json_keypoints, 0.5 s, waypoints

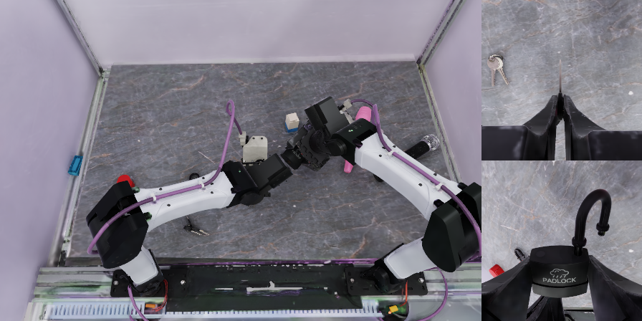R 306 -90 150, 49 20 -85, -56 -67 -48, 53. L 234 30 105, 63 -3 -77, -3 -100 2, 5. Camera -160 37 979, 47 3 -88, 0 -100 -3
{"right": {"points": [248.0, -113.4, 252.0, 327.0, -65.0, 167.5, 285.9, -114.1, 132.4]}, "left": {"points": [158.4, 33.8, 197.5, 233.9, 17.5, 104.9, 234.6, 42.4, 104.4]}}

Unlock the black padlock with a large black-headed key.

{"right": {"points": [248.0, -114.9, 250.7, 323.0, -69.5, 163.5, 289.8, -109.8, 134.4]}, "left": {"points": [157.6, 34.4, 204.4, 236.6, 26.3, 113.9, 236.6, 46.3, 114.4]}}
